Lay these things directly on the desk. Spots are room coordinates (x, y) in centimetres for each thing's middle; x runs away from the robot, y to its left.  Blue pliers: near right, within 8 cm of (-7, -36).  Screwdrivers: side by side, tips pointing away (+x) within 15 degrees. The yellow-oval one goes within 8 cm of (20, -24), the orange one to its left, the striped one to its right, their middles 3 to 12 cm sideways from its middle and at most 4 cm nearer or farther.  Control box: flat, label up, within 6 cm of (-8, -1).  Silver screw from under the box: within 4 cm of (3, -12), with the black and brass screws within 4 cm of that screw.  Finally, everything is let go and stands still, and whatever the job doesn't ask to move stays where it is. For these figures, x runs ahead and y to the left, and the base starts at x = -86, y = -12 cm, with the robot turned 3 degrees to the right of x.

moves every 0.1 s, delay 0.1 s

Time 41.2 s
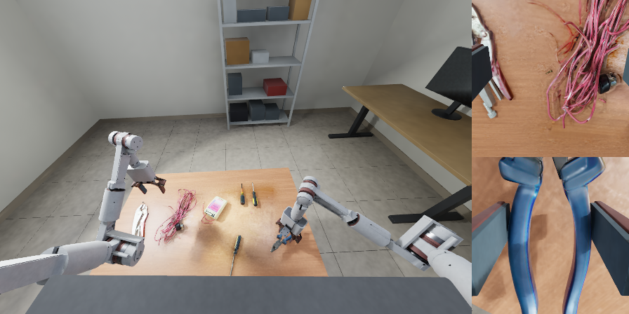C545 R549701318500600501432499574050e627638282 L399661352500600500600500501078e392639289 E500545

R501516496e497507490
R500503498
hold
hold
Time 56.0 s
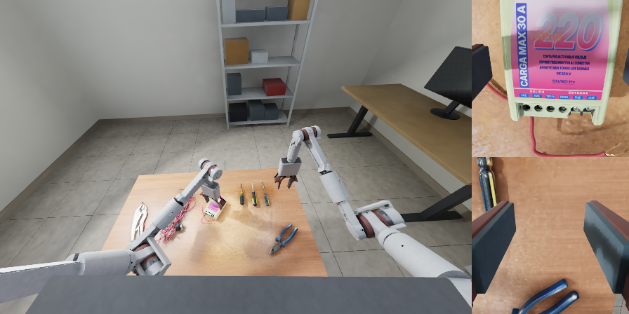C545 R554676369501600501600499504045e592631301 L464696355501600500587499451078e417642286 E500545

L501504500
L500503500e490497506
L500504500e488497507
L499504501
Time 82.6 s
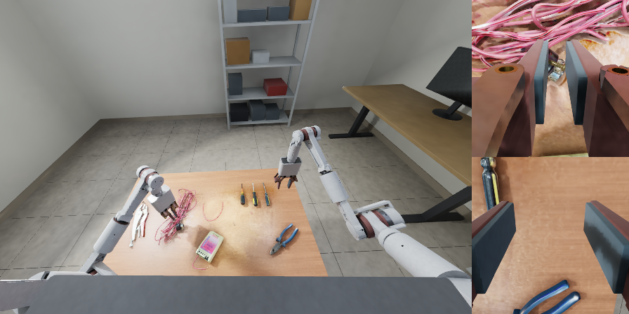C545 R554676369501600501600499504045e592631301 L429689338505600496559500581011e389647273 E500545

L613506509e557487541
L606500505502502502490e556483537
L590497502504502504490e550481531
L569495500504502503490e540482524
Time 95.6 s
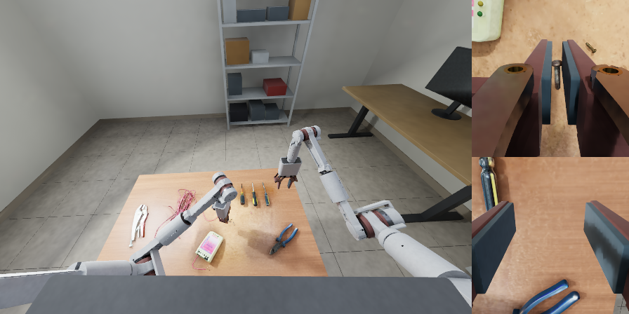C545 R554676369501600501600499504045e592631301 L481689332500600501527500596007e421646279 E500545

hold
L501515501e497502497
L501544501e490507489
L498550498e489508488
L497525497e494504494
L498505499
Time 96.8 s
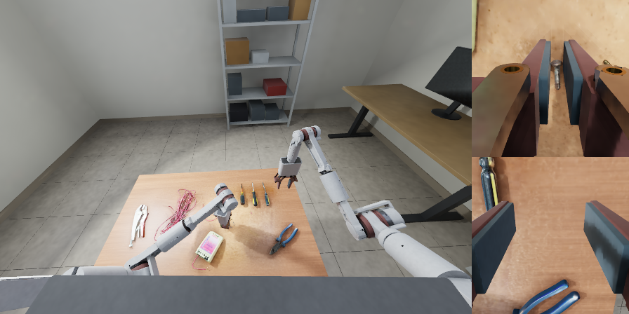C545 R554676369501600501600499504045e592631301 L481704331500600500526500597019e418648276 E500545

hold
hold
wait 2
L500490500
L500480500
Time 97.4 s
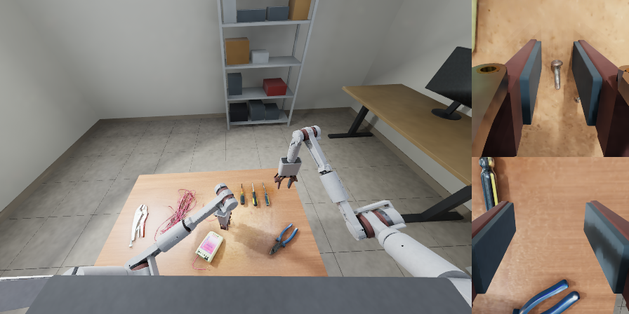C545 R554676369501600501600499504045e592631301 L481702331500600500526500596021e419647277 E500545

L503474500
L506472499
L511471498
L515470498e511490515
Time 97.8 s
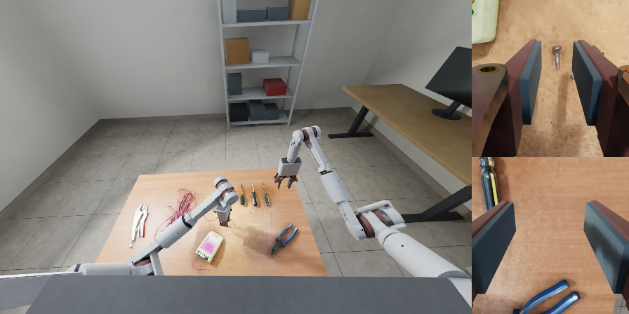C545 R554676369501600501600499504045e592631301 L483691331500600500526500597021e423645280 E500545

L518468497e513488517
L518467497
L512481498
L504495500
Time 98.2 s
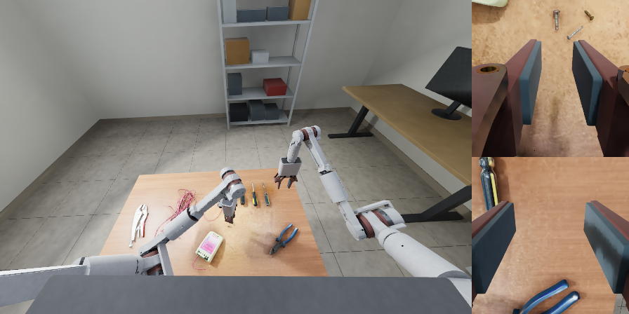C545 R554676369501600501600499504045e592631301 L490678330500600501527499596021e428641284 E500545

hold
hold
hold
hold
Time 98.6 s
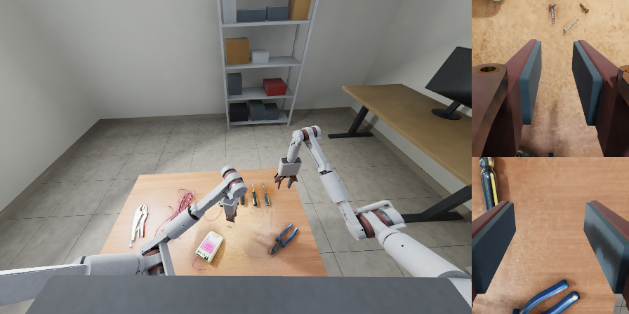C545 R554676369501600501600499504045e592631301 L490678330500600501527499596021e429641285 E500545

hold
hold
hold
hold
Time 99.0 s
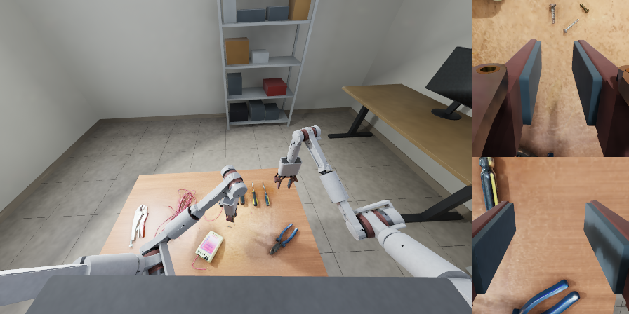C545 R554676369501600501600499504045e592631301 L490678330500600501526499596021e429641285 E500545

hold
hold
hold
hold
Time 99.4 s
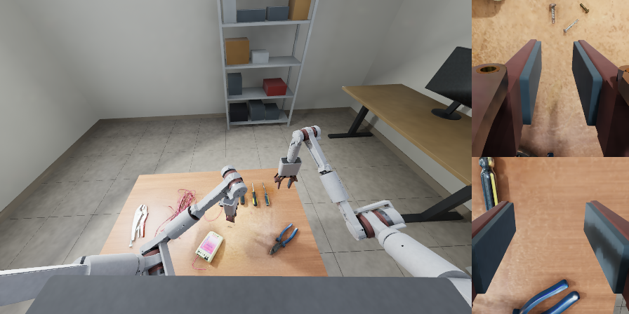C545 R554676369501600501600499504045e592631301 L490678330500600501526499596021e429641285 E500545

done
